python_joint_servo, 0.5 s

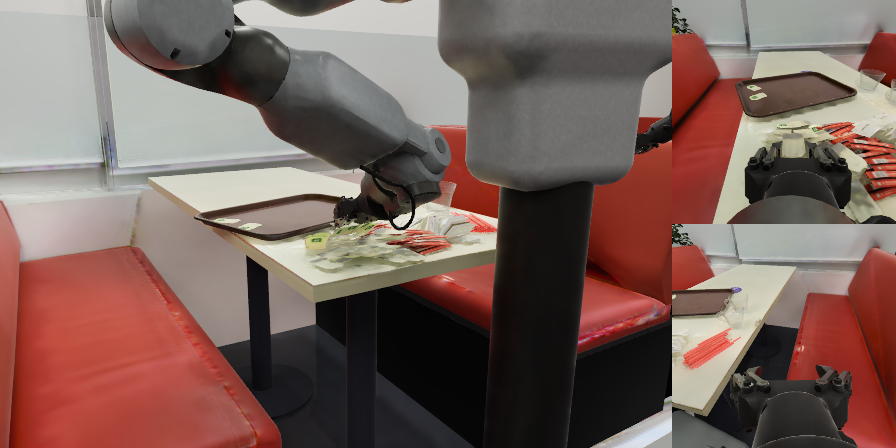R joints 84 -75 -86 116 4 -28 -78, 300 -453 137, 76 30 -57, 38 -93 2, 89. L joints 100 -26 14 -134 -31 -14 -62, 254 212 66, 88 0 -47, 1 -100 3, 39. Camera -617 567 288, 91 -35 -23, -36 -93 -1
right.servo_j([1.467, -1.304, -1.498, 2.030, 0.066, -0.493, -1.369])
right.gripper.move(0.089)
left.servo_j([1.741, -0.446, 0.250, -2.338, -0.536, -0.237, -1.074])
left.gripper.move(0.039)

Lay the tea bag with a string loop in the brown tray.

left.servo_j([1.771, -0.448, 0.223, -2.358, -0.527, -0.231, -1.068])
left.gripper.move(0.032)
